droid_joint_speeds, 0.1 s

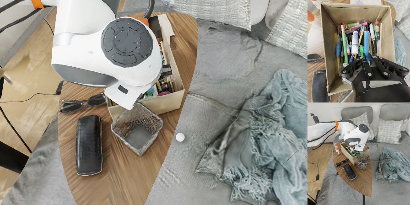R joints 2 49 12 -59 15 107 72, 753 211 71, -3 39 -92, 91 39 14, 16. Camera 846 -137 648, -10 44 -89, 98 21 0

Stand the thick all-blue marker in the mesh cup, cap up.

[-0.07, -0.07, 0.04, 0.03, 0.06, -0.06, 0.00, 1.00]
